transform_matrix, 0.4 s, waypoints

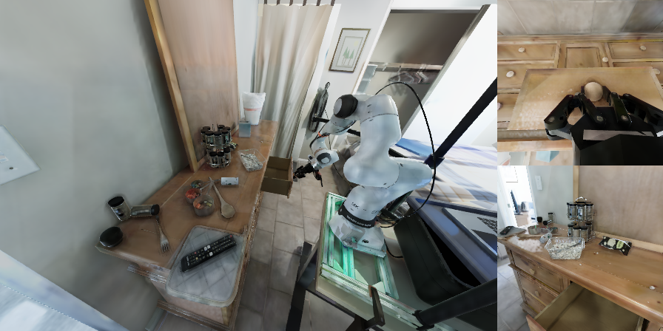R 330 -443 103, 69 18 -70, -25 97 0, 45. Camera 234 598 801, 38 -75 -54, -88 -47 4
matrix: -0.679 -0.250 0.690 0.330 -0.173 0.968 0.181 -0.443 -0.713 0.003 -0.701 0.103; gripper: 0.045

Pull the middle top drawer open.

matrix: -0.695 -0.240 0.678 0.317 -0.173 0.971 0.166 -0.446 -0.698 -0.002 -0.716 0.103; gripper: 0.005
